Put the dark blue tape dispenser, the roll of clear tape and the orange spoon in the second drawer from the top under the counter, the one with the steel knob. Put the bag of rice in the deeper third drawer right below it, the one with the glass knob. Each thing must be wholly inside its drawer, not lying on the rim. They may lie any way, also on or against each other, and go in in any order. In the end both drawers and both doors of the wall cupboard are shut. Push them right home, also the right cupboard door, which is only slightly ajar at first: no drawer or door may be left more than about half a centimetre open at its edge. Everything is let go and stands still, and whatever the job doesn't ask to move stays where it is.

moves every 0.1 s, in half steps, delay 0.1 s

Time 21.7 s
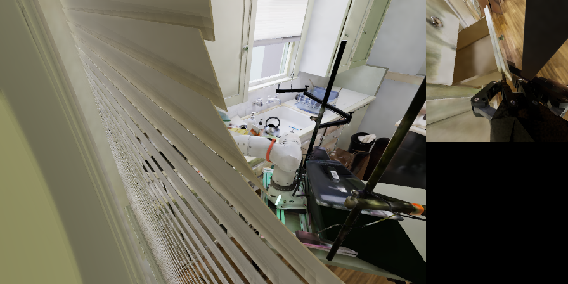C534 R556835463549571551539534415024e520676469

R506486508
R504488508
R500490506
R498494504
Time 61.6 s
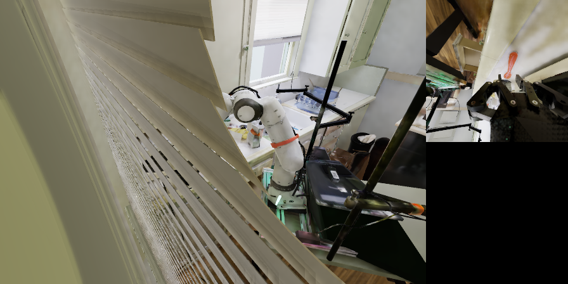C534 R472724493538576553416504555044e536592457

R486502510508502504500
R488502510508500502500
R492504508
R496504506
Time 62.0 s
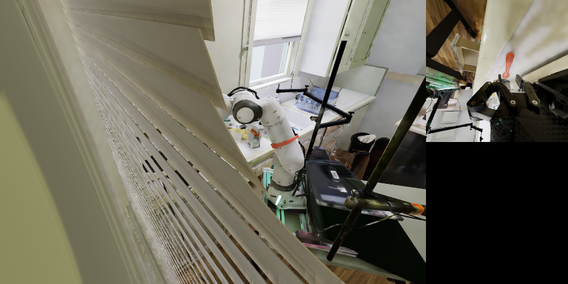C534 R470724493538575554417501556044e535593456

hold
hold
hold
hold
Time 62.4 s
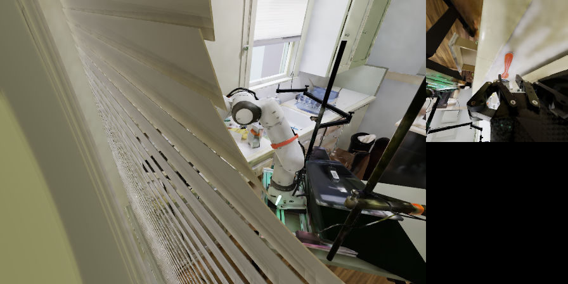C534 R470724494537574556417500555044e534594455

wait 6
R504516508
R506534518
R510546526
R515556530
R513560532
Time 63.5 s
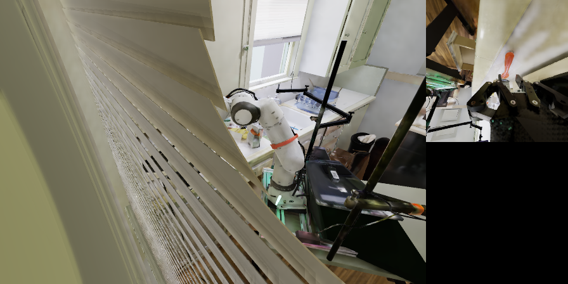C534 R471726496538573557417501555044e533595456

R515560532496500504500
R510548522494500506500
R504534512494500506500
R500522502494500506500e500500500
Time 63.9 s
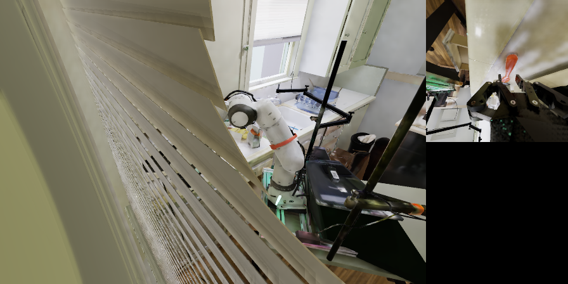C534 R473732501539572557417501555044e531598457

R498516498496498506500e500498498
R498514496496498506500
R500514494496498504500
R500510494
